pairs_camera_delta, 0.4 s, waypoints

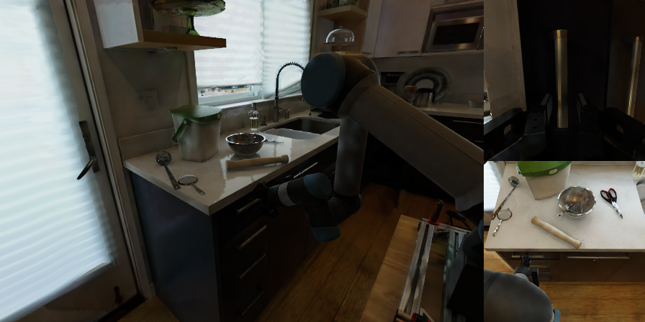R 48 158 878, -61 31 73, 42 91 -3, 32. Camera 393, -2 -93 -36

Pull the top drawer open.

position x=+0 y=-2 z=+0 rotation rx=+0.2 ry=-0.1 rz=+0.1 grip=-31
